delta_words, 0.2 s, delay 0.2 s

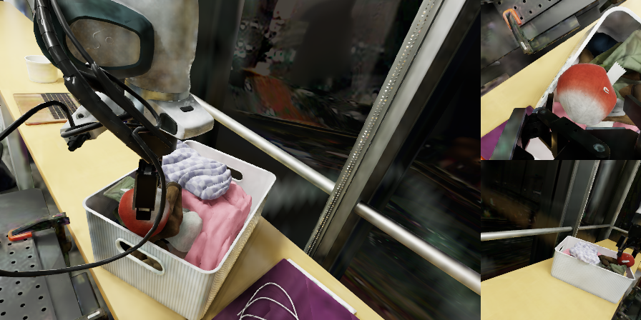R -95 336 389, -1 100 0, -18 0 98, 89. Camera 540, 11 48 87, 98 -22 0

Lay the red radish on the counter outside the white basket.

R left 2 down 28 near 1 ccw 1 tipright 1 close 1
